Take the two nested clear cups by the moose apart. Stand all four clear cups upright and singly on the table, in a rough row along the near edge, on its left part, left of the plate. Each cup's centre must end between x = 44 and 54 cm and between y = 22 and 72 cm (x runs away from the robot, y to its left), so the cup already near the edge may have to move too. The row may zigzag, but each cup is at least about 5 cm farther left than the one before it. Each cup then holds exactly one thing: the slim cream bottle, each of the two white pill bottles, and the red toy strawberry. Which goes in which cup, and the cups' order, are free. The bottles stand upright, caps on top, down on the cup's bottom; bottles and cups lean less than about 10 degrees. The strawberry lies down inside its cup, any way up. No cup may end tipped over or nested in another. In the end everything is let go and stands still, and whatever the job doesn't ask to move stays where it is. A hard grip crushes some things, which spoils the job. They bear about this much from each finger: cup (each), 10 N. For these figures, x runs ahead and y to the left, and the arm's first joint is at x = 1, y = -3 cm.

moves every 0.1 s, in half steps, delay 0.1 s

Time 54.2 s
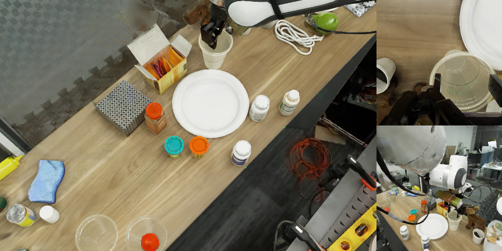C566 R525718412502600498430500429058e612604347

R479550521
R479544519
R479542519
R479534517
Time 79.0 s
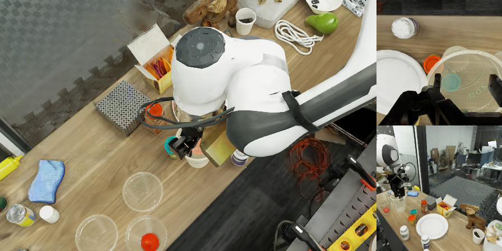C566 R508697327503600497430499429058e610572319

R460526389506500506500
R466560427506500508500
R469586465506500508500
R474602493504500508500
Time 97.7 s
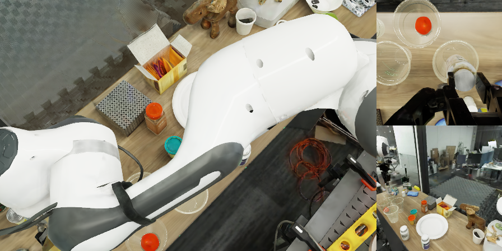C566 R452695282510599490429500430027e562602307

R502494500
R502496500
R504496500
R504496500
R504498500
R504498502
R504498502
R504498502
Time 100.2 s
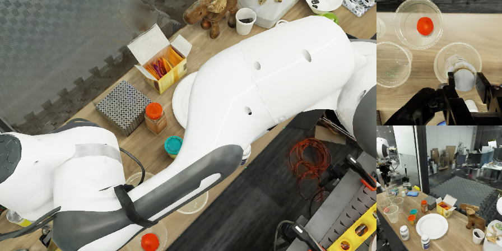C566 R454699282511599490430501428027e561603307

R482604495
R484594493
R484584493
R484566493
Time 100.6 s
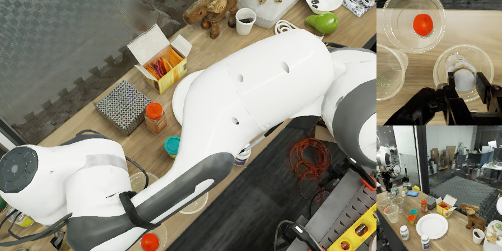C566 R454713282512599490431500428027e559609309

R484552495
R484538495
R484528497
R484524497
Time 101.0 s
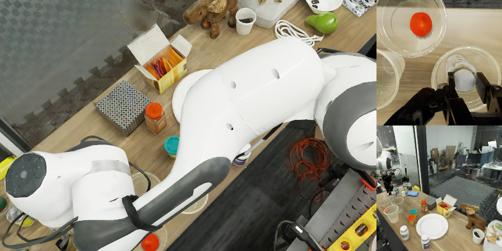C566 R454718282512599489431500428027e558612309

R484524497
R484522495
R484522495
R484520495
R484520495
R486518494
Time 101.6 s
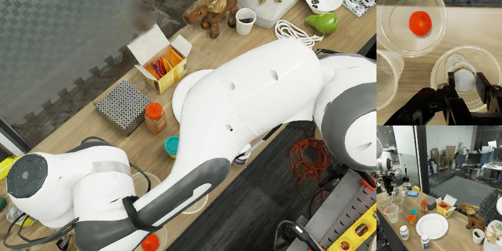C566 R454720282511599489431500428027e558613309

R488512496
R490506500
R492500502
R496498504
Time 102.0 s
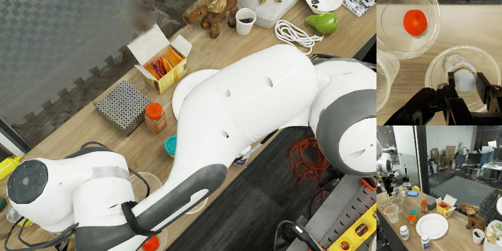C566 R453722281510599490430500429027e557614308

hold
hold
R504500500
R504500498
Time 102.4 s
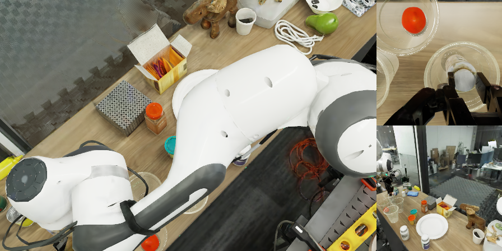C566 R452722282510599490429499429027e557614308

R504500498
R504498500
R504498500
R504498500
R504498500
R504498500
R504498500
R504498500
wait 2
R502502498
R500508498
R498510498
R498514498
R498516498
R496518500
R496516502
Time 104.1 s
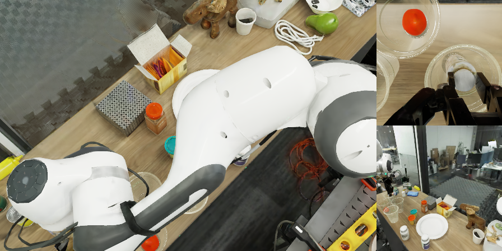C566 R453723281511599489429500429027e557615308

R494514502
R494510502
R492508502
R492508502500500502514
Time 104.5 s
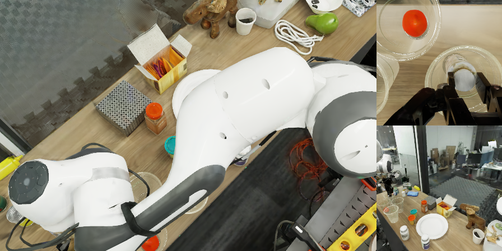C566 R453724281511599489429500429027e557616308

R492508502500500502512
R492506502500500504512
R492506502500500504505
R492504500
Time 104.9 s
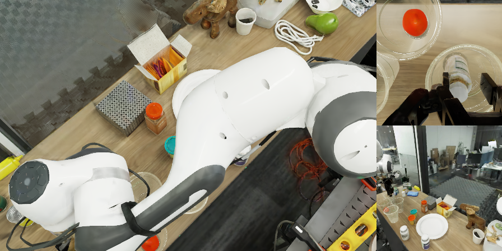C566 R453724282511599490429500429039e557616308

R496504500
hold
hold
hold
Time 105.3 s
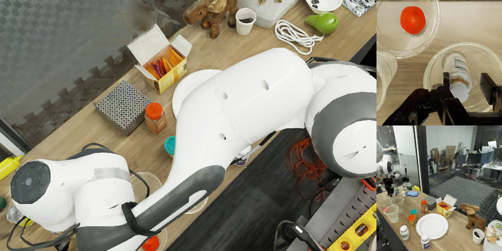C566 R452725282510599489429499429038e556616308

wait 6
R498500508490500494500
R497500518478500487500
R495500524465500481500
R493500524457500479500
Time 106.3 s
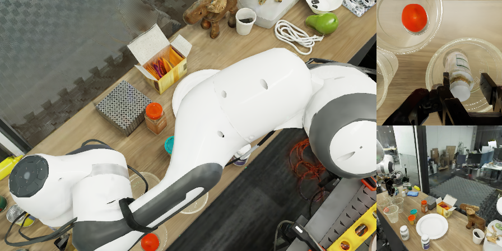C566 R452725284512598487429499429038e556618308

R492500510464500485500
R492500496474500491500
R495498484482498495500
R499492480486498494500
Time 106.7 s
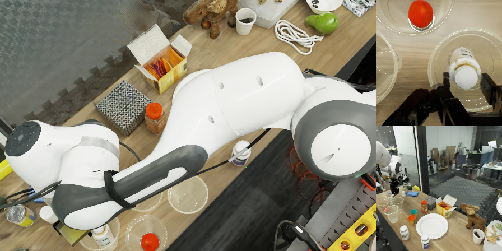C566 R451726289517595475429495430038e554626309

R501488480490498496500
R501486484490498496500
R502488490492500496500
R502492496
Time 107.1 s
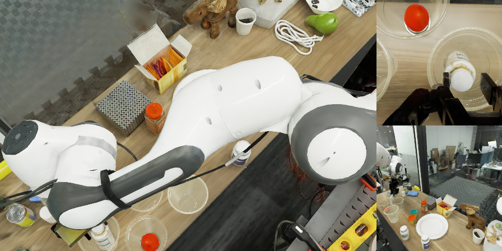C566 R451725286519594472429493430038e554628308

hold
hold
hold
R502502500500500500462
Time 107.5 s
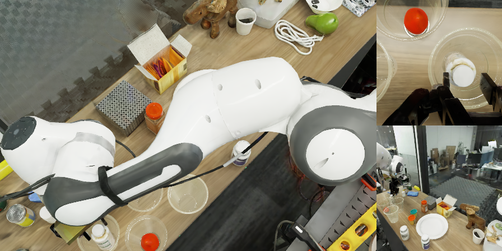C566 R451725286520593470429492430038e553629308

R502500500502500500462
R502500500502500500465
R500500500502500500473
R500500500502500500474
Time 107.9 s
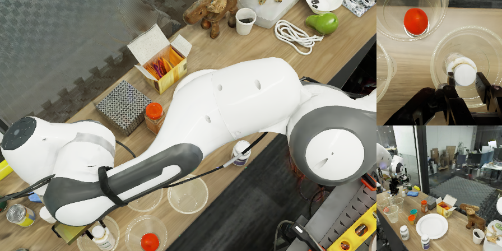C566 R451725286520593470429492430027e554628308

R502500500502500500474
R502500502
R502500502
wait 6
R500496502
R500490502
R504488496510500506490
R508484490520500509490
R511486484528500513490
R519486483532500515490
R524488489528500513490
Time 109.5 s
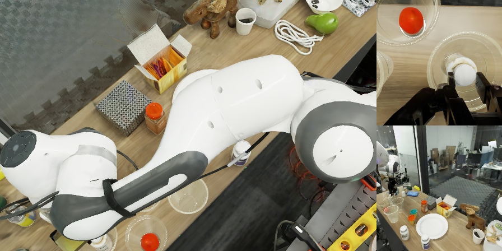C566 R450724283516596477430495429027e554624308

R524490497524502511490
R520492507516502507490
R514494514510502506490
R510494514506502504490
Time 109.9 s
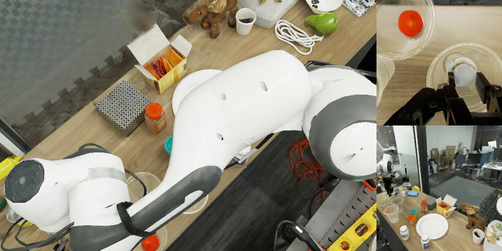C566 R452724280512599488430499429027e556617307

R504494512
R502494510
R500494508
R500494506
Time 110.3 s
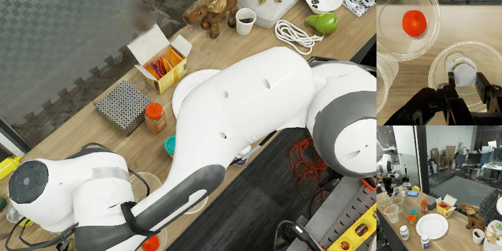C566 R453724281511599489430500429027e557615308

R500496504
hold
hold
hold
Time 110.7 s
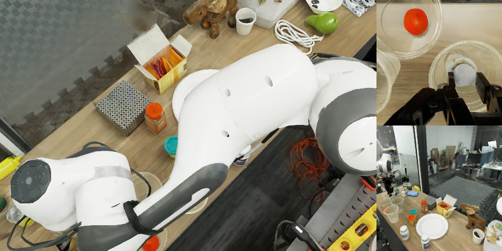C566 R453723282510599490429500429027e557614308

R498504500
R498508500
R498510498
R498512498
R498512496
R496512496
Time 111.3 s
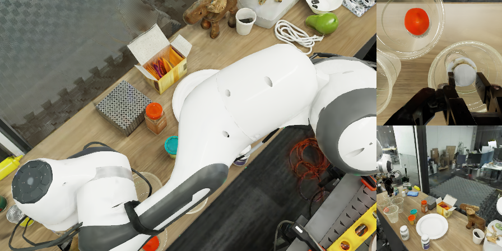C566 R453723282510599490429500429027e557614308

R496510496
R494508496
R494508494498500500514
R494508494498500500512
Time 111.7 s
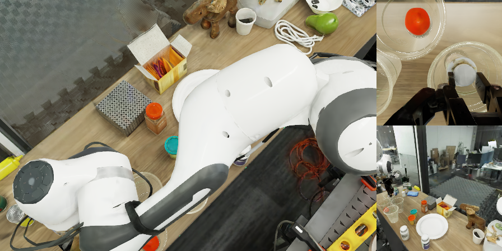C566 R454724283510599491429500429027e557614309

R494508494498500500512
R494508494498500500505
R494508494
R496506496
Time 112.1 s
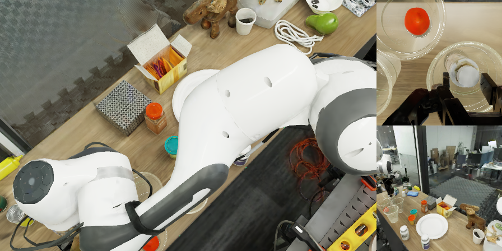C566 R453724282510599490429500429038e557614309

R494504496
R494502498
R494500500
R496498500
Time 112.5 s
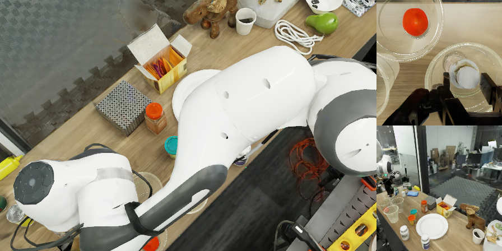C566 R453725282510599490429500429038e557615308

hold
hold
hold
hold
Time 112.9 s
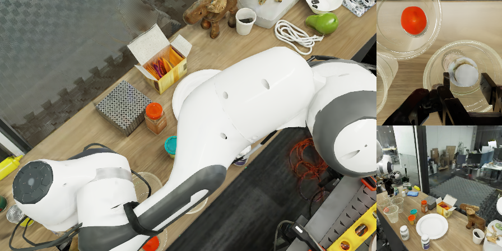C566 R453725282509599490429499429038e557615308

hold
hold
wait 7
R500468500
R500434500
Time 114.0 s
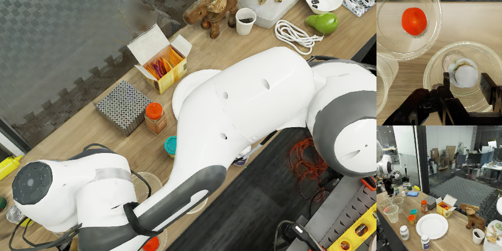C566 R453725282510599490429500429038e557615308

R535416523
R570408548
R610424571
R643442582
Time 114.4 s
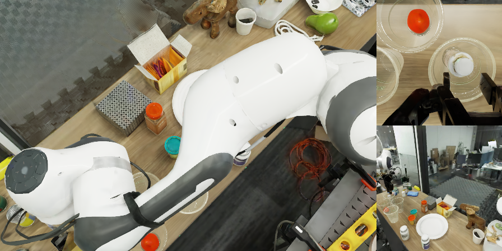C566 R453716283509599489429498429038e559611310

R661462583500500498524
R667476579500500498524
R668488575500500500522
R668494571502500500514
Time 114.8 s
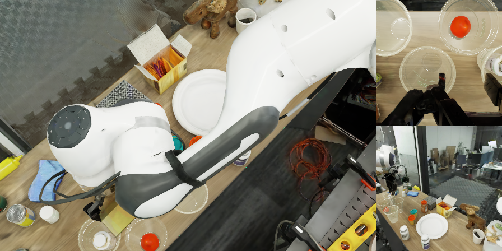C566 R472709299510599489430499429052e575597321

R666496569502500500506
R664496569
R662494571
R662494573
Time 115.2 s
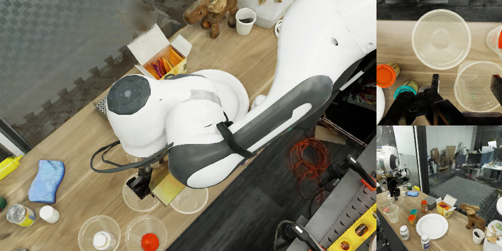C566 R492709311510599489430499428063e591587326

R662498573
R660502571
R658512569
R656520567
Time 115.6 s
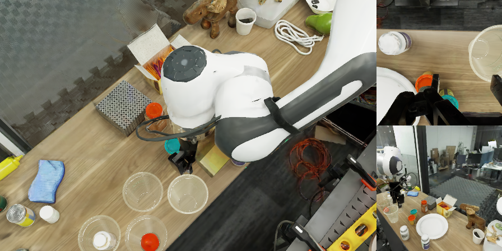C566 R512709324510599489431499428063e606580327

R648530563
R640538560
R601528539
R567518522
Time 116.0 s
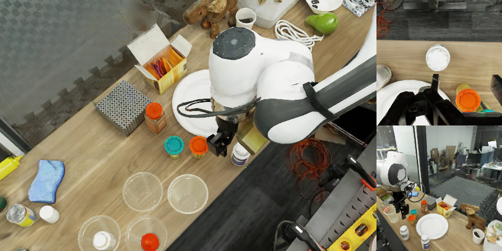C566 R531713335510599488430498428063e617576326

R540510509
R528506503506502502500
R524504503506502500500
R524504503506502500500
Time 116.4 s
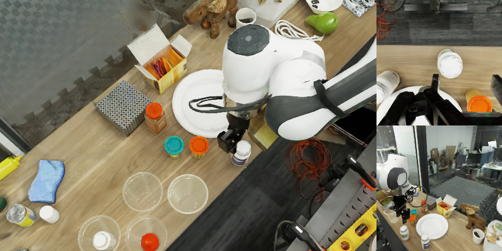C566 R535714336510599487430498428063e619575325

R522504505
R522504505
R522504503
R520504503
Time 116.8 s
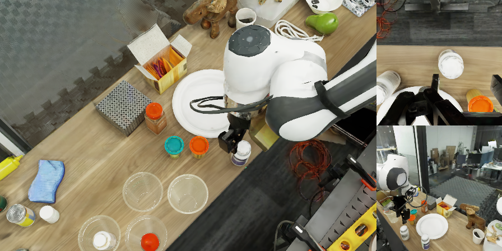C566 R536715336510599488430498429063e619574325

R516502501
R508500502
hold
hold
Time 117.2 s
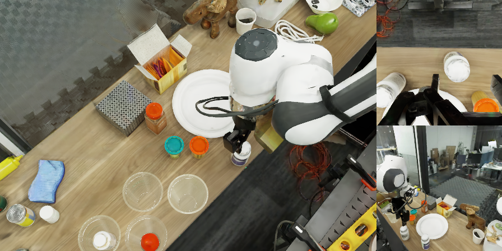C566 R538715337510599490430500429063e619573322

R496500496
R496500496
R496500496
R496500496
R496502496
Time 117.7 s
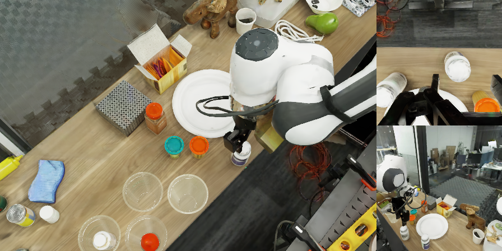C566 R539715337510599491430500429063e619572322

R496502498
R496502498
R496502498
R496502498
R496502498
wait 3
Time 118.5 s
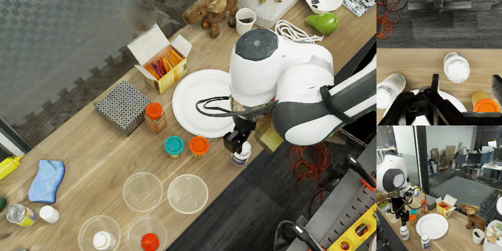C566 R539715336510599490429500429063e619572322

hold
hold
hold
hold
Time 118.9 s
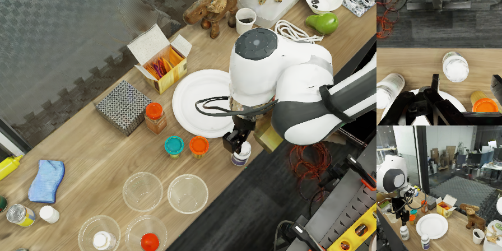C566 R538715337510599489429499429063e619573322

hold
R498528504
R494558506
R494572506
R494576500
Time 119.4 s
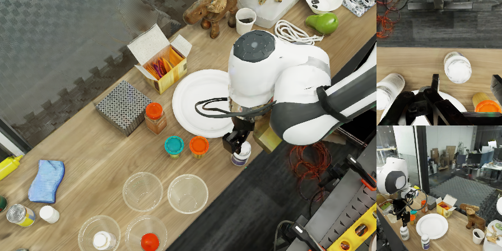C566 R538719337511599490430500428063e617575324

R494562498
R494546500
R494528502
R494518504504504502500
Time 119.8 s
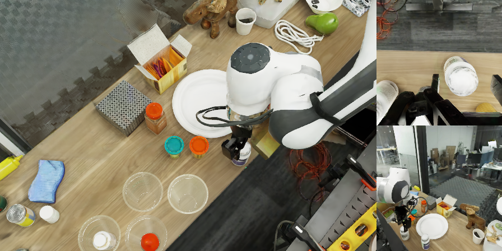C566 R539728337511599488431499428063e614580330

R494512504504504502500
R494510504504504502500
R494506502504504502500
R496506502504504502500
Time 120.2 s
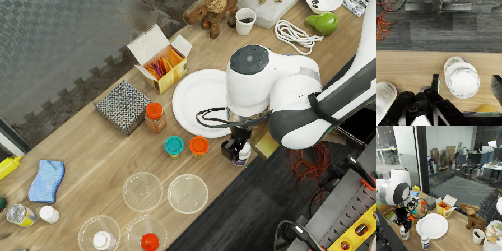C566 R539729337511599488431498428063e614582331

R496504502504504502500
R496504504506504502500
R496504502
R498502500
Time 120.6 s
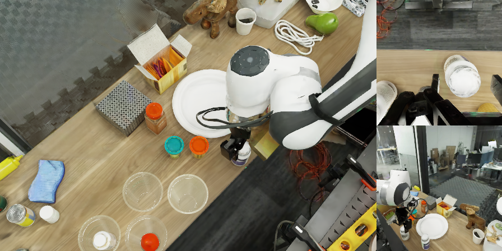C566 R538730337510599489430499429063e614582332

hold
hold
hold
hold
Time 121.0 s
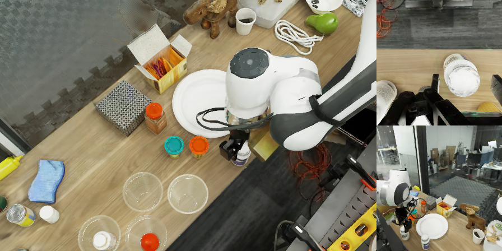C566 R538730337510599490429500429063e614582332

R502500500500500500460
R502500498500500500460
R502500498500500500460
R502498498500500500460
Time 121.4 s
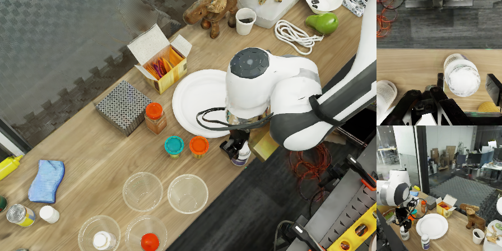C566 R538730337510599490429500429047e614582332

R502498498500500500460
R502500498500500500462
R502500498500500500462
R502500498500500500462
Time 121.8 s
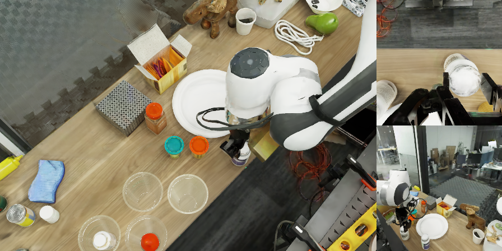C566 R538730337509599490429500429039e614582332

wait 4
R504468498
R504436498
R504392500
R508358506
R510340508502496494490
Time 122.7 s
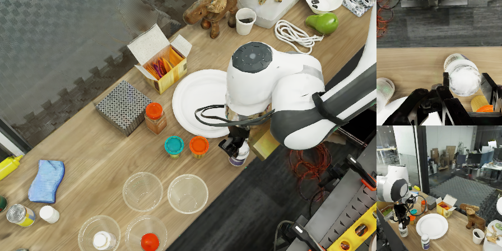C566 R535722336507599488428497431039e617578328

R510338504504494492490
R479370483504494492490
R447404466504494492490
R412444449500494494490
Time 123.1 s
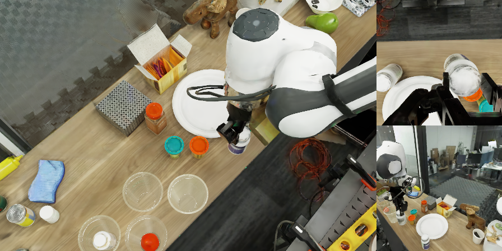C566 R532702335507599490428498431039e621568316

R384466442498496494490
R370478438496500496490
R362488438494500496490
R360496442494500496490
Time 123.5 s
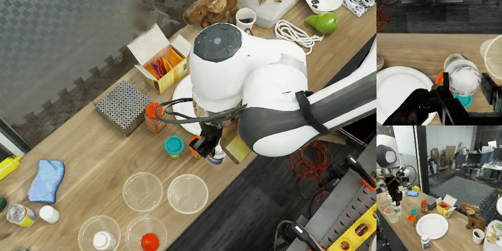C566 R517697325508599493430501429039e612569314

R360502446492500496490
R358506446492502496490
R358510446492502494490
R360512448492502494490
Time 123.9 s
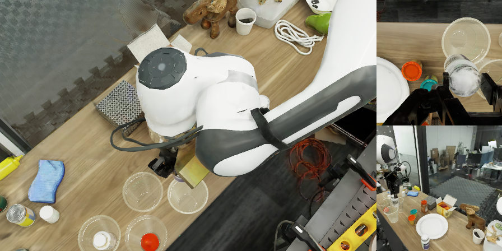C566 R497697315507599493430500428039e599576318

R364514450494502494490
R401510469494502494490
R436508488494502494490
R466504505494502494490
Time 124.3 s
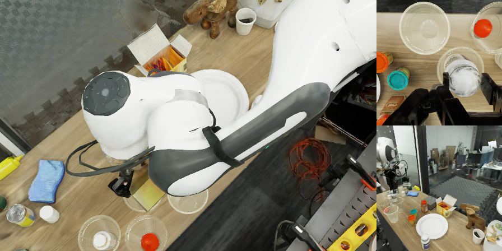C566 R480699306507599492430499429039e586585320

R480498515496502494490
R488496514
R490494510
R492494506
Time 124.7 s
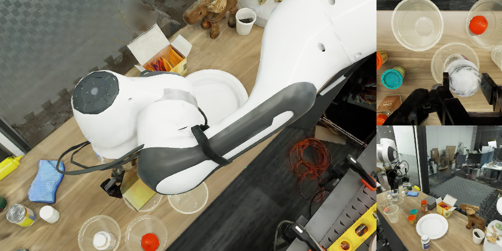C566 R478700306508599490429499429039e583588321

R494494506
R494496506
R494496506
R494496504
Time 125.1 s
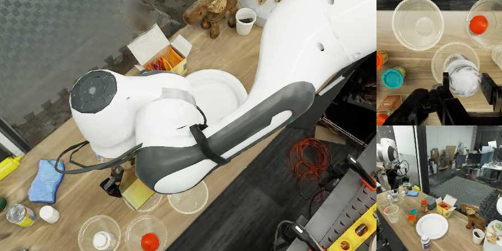C566 R477699307509599490429499429039e583588321

R496498502
hold
hold
hold
